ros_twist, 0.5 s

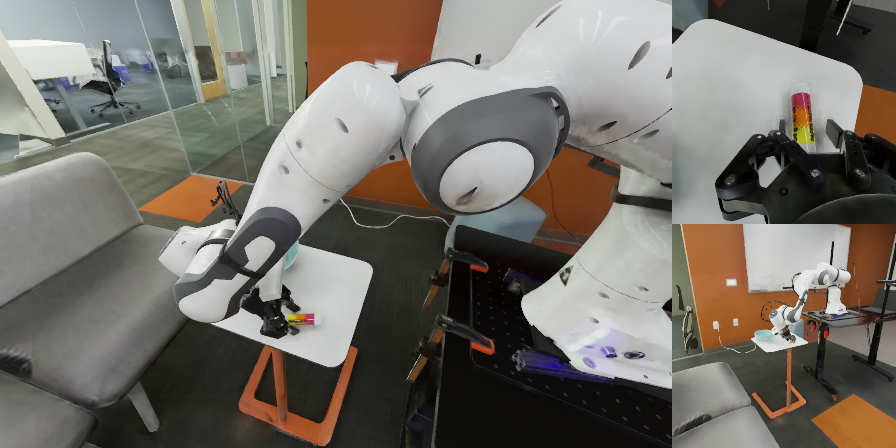R 523 125 22, -56 -28 -78, -46 89 1, 59. Camera 318 419 608, 28 -74 -61, -92 -39 5

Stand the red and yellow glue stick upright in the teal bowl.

twist: {linear: {x: 0.000, y: 0.001, z: 0.000}, angular: {x: 0.00, y: 0.00, z: 0.01}}
gripper: {position: 0.000}
